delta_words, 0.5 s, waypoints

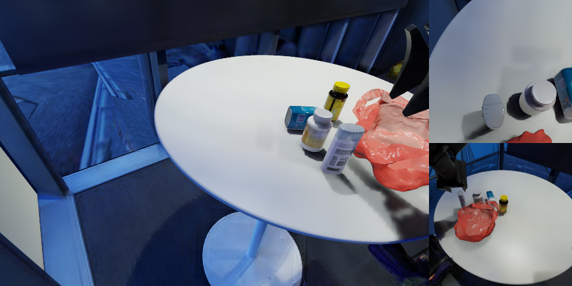R 341 193 363, -64 75 14, 18 -3 98, 57. Camera 371, 2 64 77, 100 -4 0

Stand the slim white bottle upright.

R left 7 down 18 away 1 tipnear 2 ccw 5 tipright 1 open 1
